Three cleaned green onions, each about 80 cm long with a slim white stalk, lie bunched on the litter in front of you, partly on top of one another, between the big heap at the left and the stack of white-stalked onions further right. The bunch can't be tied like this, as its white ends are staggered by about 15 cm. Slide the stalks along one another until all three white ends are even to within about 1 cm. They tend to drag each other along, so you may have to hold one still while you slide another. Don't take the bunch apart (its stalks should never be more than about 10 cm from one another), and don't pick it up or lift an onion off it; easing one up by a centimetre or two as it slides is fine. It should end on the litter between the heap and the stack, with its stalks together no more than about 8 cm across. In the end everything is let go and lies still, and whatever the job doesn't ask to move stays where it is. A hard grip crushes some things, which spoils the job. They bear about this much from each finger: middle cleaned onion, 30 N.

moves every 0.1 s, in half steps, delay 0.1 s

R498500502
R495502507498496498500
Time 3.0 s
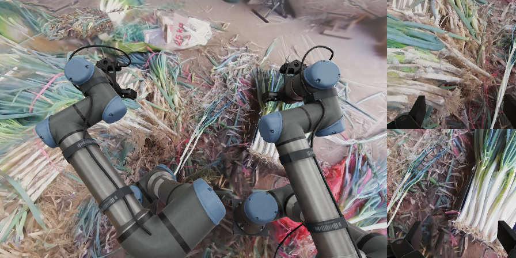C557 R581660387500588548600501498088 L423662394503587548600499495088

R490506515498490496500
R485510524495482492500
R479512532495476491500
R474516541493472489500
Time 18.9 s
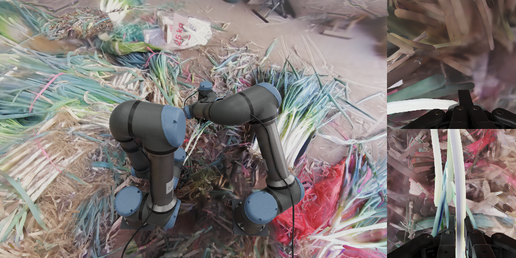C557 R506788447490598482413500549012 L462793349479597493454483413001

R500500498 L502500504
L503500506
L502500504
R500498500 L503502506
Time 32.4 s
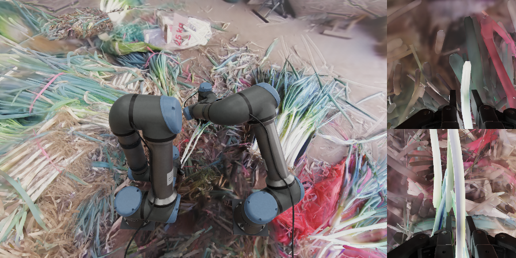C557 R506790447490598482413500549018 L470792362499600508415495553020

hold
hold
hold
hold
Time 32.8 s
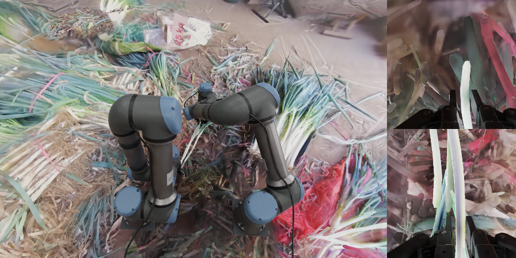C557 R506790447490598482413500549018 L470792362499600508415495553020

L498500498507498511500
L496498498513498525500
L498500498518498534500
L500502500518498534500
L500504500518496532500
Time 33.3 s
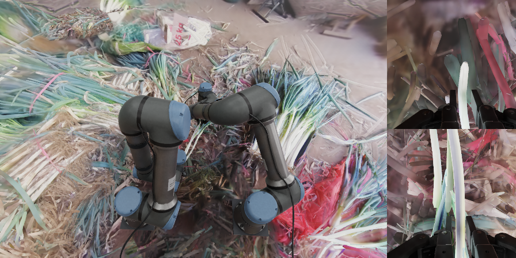C557 R506790447490598482413500549018 L469792362484597516417478551020

L500504500518496532500
L500504498518496532500
L500504498520498534500
L498504498520498534500
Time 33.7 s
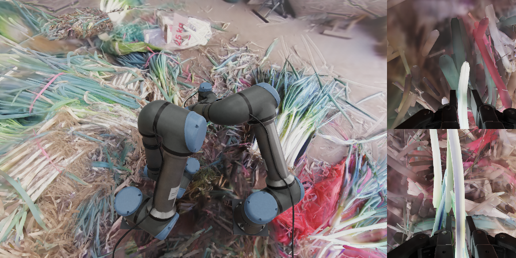C557 R506790447490598482413500549018 L469792363462588528423453544020

L498504498518498534500
L498504500510498521500
L498504500505500508500
L496504500
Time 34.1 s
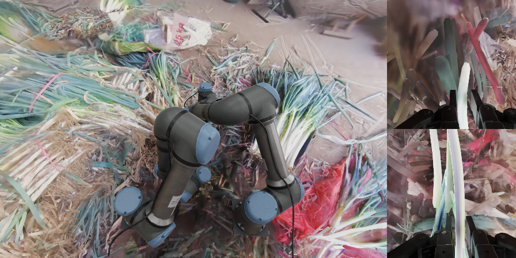C557 R506790447490598482413500549018 L469793363449579534431439539020

L496504498
L496504498
L496506498
L498504498
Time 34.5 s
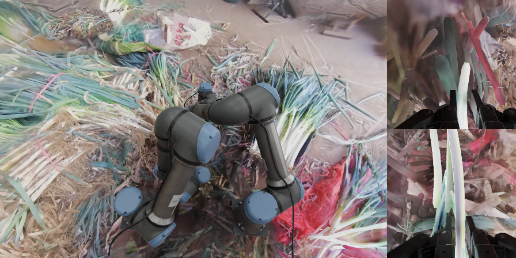C557 R506790447490598482413500549018 L469793363450579535431439539020

L498502498
hold
hold
hold
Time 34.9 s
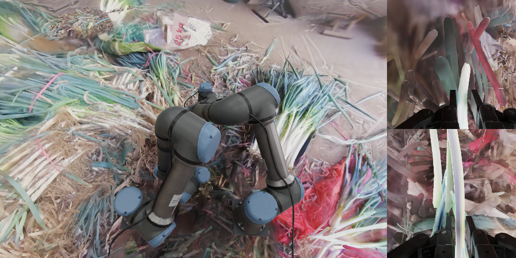C557 R506790447490598482413500549018 L469793363450579535431439539020

L498500498
L498500496500498502500
L497498494
L499498494
L500498496
L499498494500500502500
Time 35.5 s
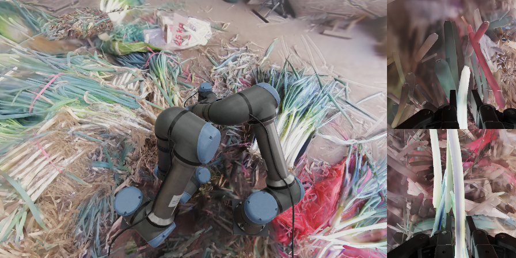C557 R506790447490598482413500549018 L468793362449579534431439538020

L499498494
L499498494
L500498496
L500496496500500502500
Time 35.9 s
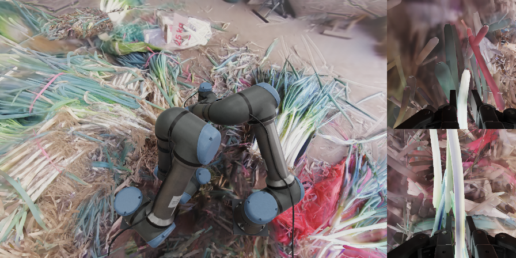C557 R506790447490598482413500549018 L468793361448579534431438538020

L500496496
hold
L500500498
L500500496500498502500
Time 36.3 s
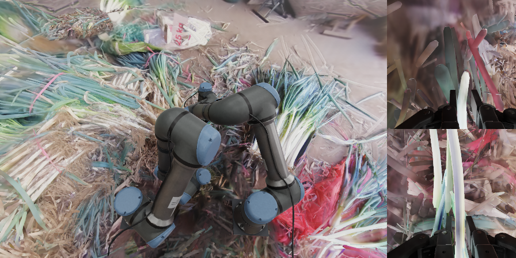C557 R506790447490598482413500549018 L468793360448578534432438538020

L497498494
L497498494
L498498496
L498498496502500502500
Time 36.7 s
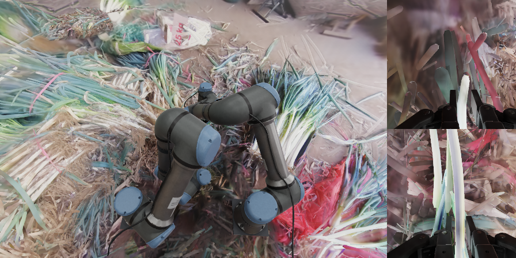C557 R506790447490598482413500549018 L467793359447578533432437538020

L498500496
L497500494
L497500494
L497500494500500502500
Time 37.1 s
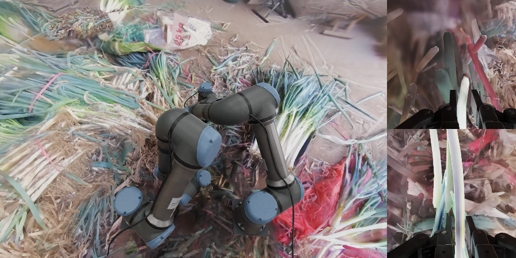C557 R506790447490598482413500549018 L467793358446577534432436537020

L498500496
L498498496
L497500494500498502500
L497500492
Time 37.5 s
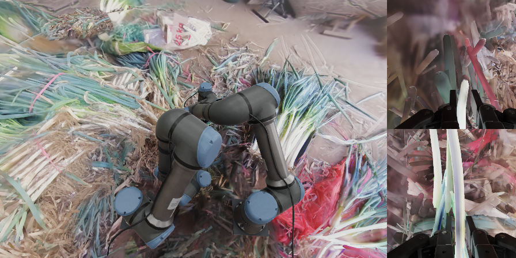C557 R506790447490598482413500549018 L466792358445577534433436537020

L497500492
L500500500
hold
hold
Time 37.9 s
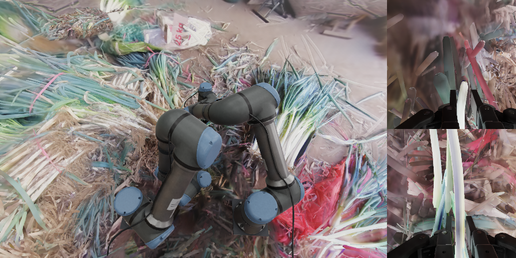C557 R506790447490598482413500549018 L466792357445576534433435536019

hold
hold
R500500500500500500490 L502500504502500504500
R498502500500500500490 L507500509503500508500
R498502500500500500491 L510498513501500510500
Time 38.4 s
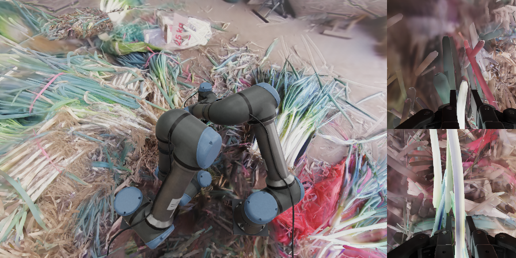C557 R506790447490598482413500549012 L467792358443575534434434536019

L508498513501500508500
L505498508
L505500508
L505502508
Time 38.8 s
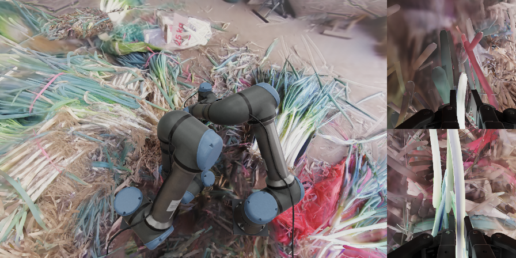C557 R506791447490598482413500549012 L468792360441573534436431535019

L505502509
L503502510
L503502508
L503502508
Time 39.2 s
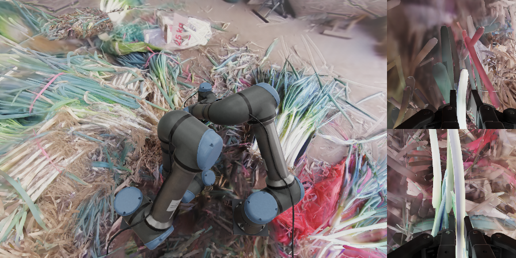C557 R506791447490598482413500549012 L468792361441573534436431535019

L503502506
L503502506
L503502506
L503500506
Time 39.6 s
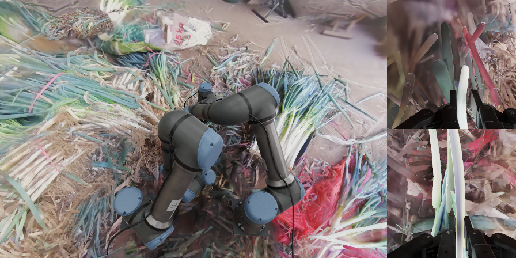C557 R506791447490598482413500549012 L469793362441573534436431535019

L501500506
L500500504
L501502506
L503502506
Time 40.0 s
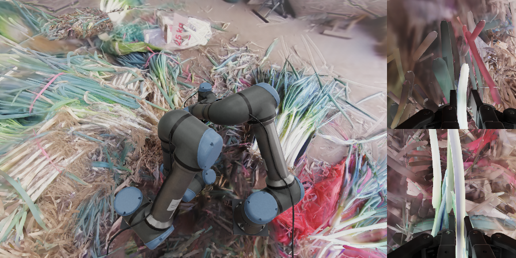C557 R506791447490598482413500549012 L469793362441573534436431535019

L503504508
L503502508
L501504506
L501502506
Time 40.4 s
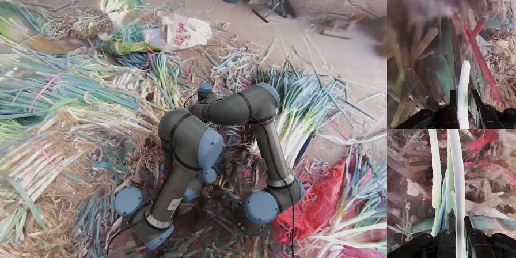C557 R506791447490598482413500549012 L469793363441573534436431535019

L500502504
hold
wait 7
R505498508 L502494502495496492500
R508498513 L504488504492494485500
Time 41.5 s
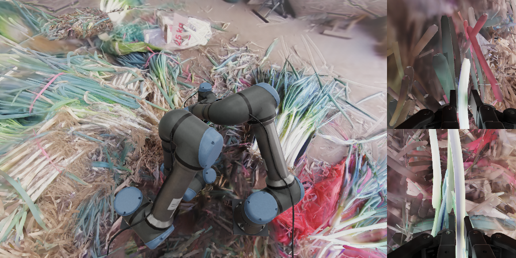C557 R506791447490598482413500549012 L470793364441573534436432535020

R513498523 L509486511487492475500
R515498526 L510490513487492473500
R515498525 L508492515489492477500
R512500521 L506494513492492479500
